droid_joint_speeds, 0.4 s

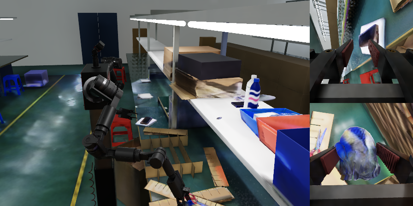R joints -126 66 145 -93 57 69 4, 435 -790 151, 41 -18 -89, -45 -89 -3, 69. L joints 84 69 8 -93 27 119 -81, 237 545 133, 73 53 -42, -23 -39 -89, 35. Camera 125 -1705 1094, 13 93 -34, 99 -14 0

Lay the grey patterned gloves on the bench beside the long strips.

[0.22, 0.02, -0.29, 0.53, 0.01, -0.47, -0.36, 0.22, 0.00, 0.00, 0.00, 0.00, 0.00, 0.00, 0.00, 0.57]
